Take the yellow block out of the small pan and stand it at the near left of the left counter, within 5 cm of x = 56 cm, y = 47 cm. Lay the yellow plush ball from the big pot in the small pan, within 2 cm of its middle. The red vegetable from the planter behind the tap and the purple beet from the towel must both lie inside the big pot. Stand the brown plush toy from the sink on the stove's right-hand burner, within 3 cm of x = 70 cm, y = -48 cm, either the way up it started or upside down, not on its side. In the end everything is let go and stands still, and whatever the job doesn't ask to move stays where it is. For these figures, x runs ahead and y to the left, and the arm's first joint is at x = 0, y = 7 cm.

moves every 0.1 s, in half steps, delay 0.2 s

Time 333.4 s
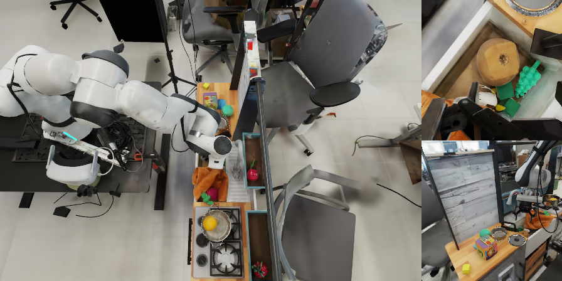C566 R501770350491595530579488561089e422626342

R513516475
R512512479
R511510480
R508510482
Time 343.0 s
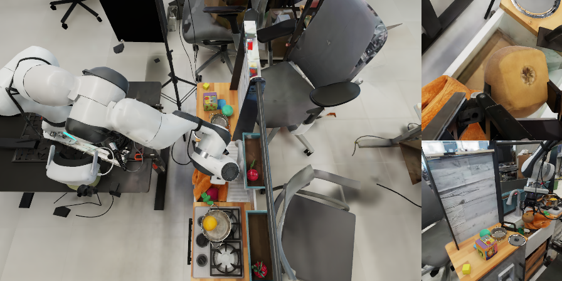C566 R499763341482587547579484559062e420631332

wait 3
R500480487497504501490
R503462473496508501490
R504432451489520501490
R503406436483530501490
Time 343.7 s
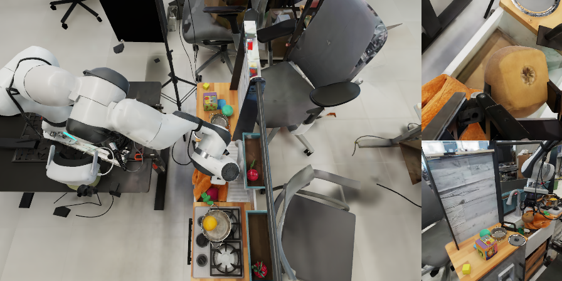C566 R500763340482587547579485559062e420631332

R497398434481536500490
R486402440483536501490
R477420444485536501490
R471440442487536502490
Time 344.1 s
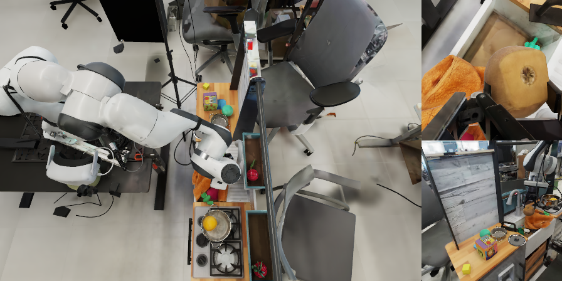C566 R504754330489591540586488550062e418625332

R471456437489538501490
R474466434489540501490
R476470433490540499490
R479472432491540497490
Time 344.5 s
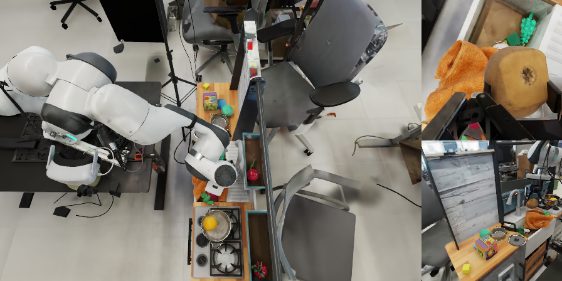C566 R505746319496594534593491536062e415616332

R480474434491542497490
R480474434491542495490
R480476434491544495490
R480478434494544494490
